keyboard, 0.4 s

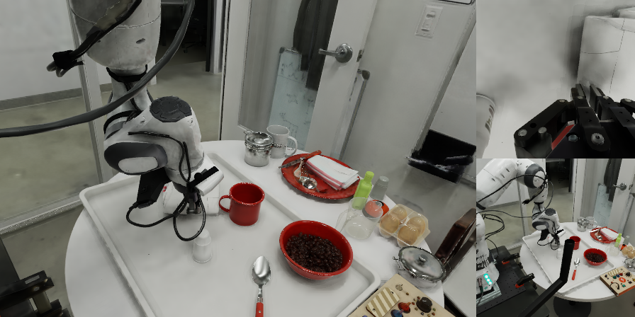R -59 538 627, 12 94 32, -11 -31 94, 9. Camera 576, 5 52 85, 100 -9 0

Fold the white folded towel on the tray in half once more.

> a3 r31 w20 k5 l1 x9
